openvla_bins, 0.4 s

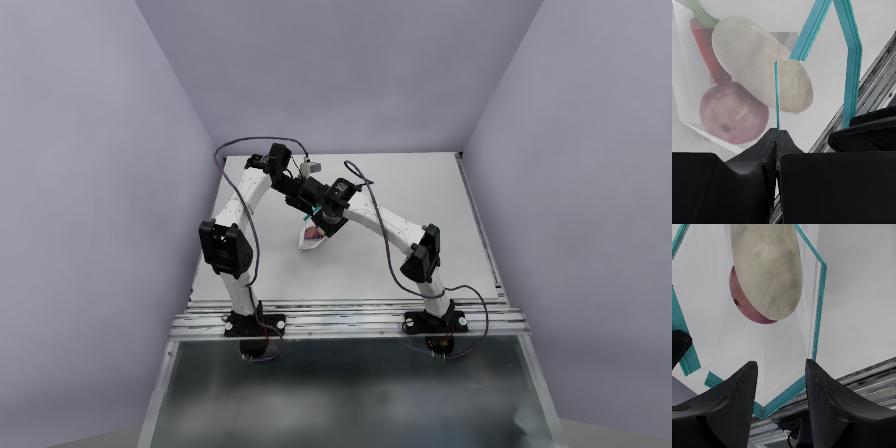R -40 13 863, -3 18 98, 69 71 -11, 35. L -86 -44 891, 67 35 65, 60 25 -76, 1. Camera 951, -2 -50 -87

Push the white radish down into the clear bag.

128 128 128 128 128 128 102 128 128 128 128 128 128 0
